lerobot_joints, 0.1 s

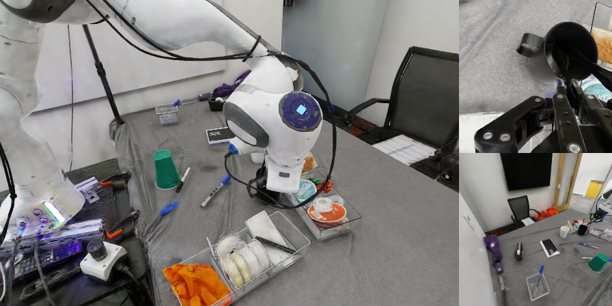R joints -22 37 -16 -99 47 118 16, 576 -281 143, 22 48 -85, 96 6 28, 8. Camera 248 -729 617, 33 75 -57, 89 -44 -6
{"j1.pos": -22.4, "j2.pos": 36.6, "j3.pos": -16.0, "j4.pos": -99.1, "j5.pos": 47.0, "j6.pos": 117.8, "j7.pos": 16.4, "grip.pos": 10}

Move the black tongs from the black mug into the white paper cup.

{"j1.pos": -22.3, "j2.pos": 34.9, "j3.pos": -16.5, "j4.pos": -99.2, "j5.pos": 45.8, "j6.pos": 116.3, "j7.pos": 17.6, "grip.pos": 0}
